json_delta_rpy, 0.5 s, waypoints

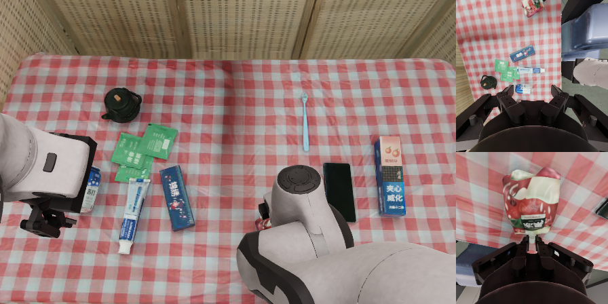R 297 -154 36, -31 -14 -94, 42 -91 0, 14. L 339 250 324, 4 -2 -100, -100 -1 -4, 85. Camera 233 -7 846, 37 3 -93, 11 -99 1

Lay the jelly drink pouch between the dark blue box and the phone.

{"right": {"position": {"x": 74.5, "y": 53.2, "z": 42.3}, "rotation": {"roll": -0.1, "pitch": -0.3, "yaw": 0.1}, "grip": 0.00}}
